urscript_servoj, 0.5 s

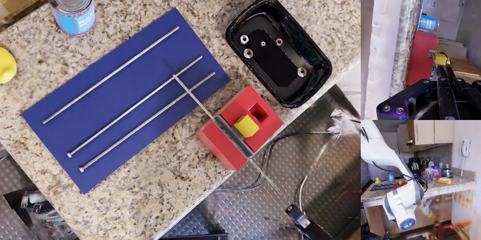R joints -39 11 -28 -151 74 78 -85, 346 -146 53, 73 69 1, -13 12 98, 6. Camera 455 200 708, 10 -19 -98, -2 -98 19
servoj([-0.6762, 0.1991, -0.4893, -2.6362, 1.2862, 1.3536, -1.4764])
rq_move(238)

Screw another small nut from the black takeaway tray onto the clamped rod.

servoj([-0.6815, 0.1983, -0.4771, -2.6480, 1.3202, 1.3792, -1.5053])
rq_move(254)
